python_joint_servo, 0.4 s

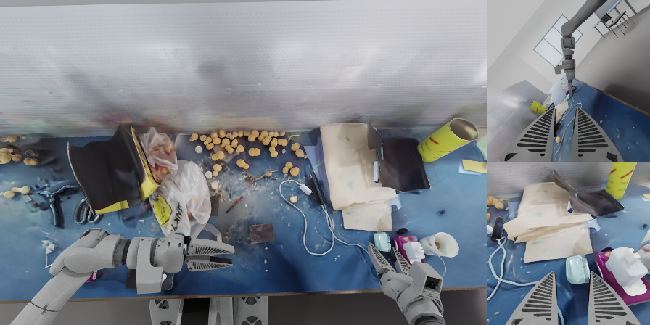R joints -120 -47 40 -107 61 -50 -6, 201 -618 28, 68 -19 -71, -27 -96 0, 61. L joints 53 30 43 -72 -7 -50 -56, 199 -126 165, -7 -98 -17, -63 18 -76, 35. Base. Camera 174 -167 786, 43 -2 -90, -4 -100 0
right.servo_j([-2.101, -0.826, 0.703, -1.871, 1.069, -0.879, -0.108])
right.gripper.move(0.061)
left.servo_j([0.929, 0.516, 0.746, -1.249, -0.118, -0.877, -0.974])
left.gripper.move(0.035)
base.move(0.000, 0.000, 0.000)

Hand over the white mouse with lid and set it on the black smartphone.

right.servo_j([-2.100, -0.825, 0.703, -1.865, 1.069, -0.884, -0.106])
right.gripper.move(0.062)
left.gripper.move(0.036)
